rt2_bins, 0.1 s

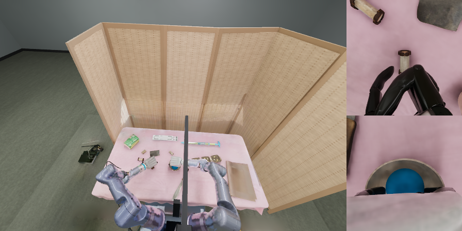R 427 30 45, 0 -1 -100, 7 100 -1, 59, tips -12 86 125, -23 135 139, -28 80 91, -40 81 72, -56 80 65. L 412 245 51, 0 0 -100, 55 -84 0, 39, tips 31 91 115, 52 125 131, 42 81 76, 52 80 59, 66 80 48. Camera -103 27 1233, 69 4 -72, 8 -100 2

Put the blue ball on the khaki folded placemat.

0 128 128 127 128 127 128 138 128 129 127 128 127 128 128 128 128 128 128 128 128 128 128 128 128 128 128 128 128 142 128 128 128 128 128 128 128 128 128 128 128 128 128 128 128
